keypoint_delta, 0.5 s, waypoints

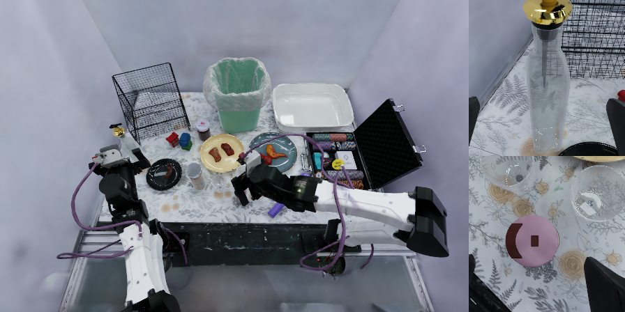R 25 694 285, -57 62 54, 74 10 66, 80. L -388 625 372, -37 -3 93, 93 0 37, 92. Camera 848, -2 87 50, 100 2 0

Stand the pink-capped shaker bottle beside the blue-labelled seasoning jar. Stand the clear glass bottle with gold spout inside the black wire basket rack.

R483526507516517499511509492 L492534523500500499501500499
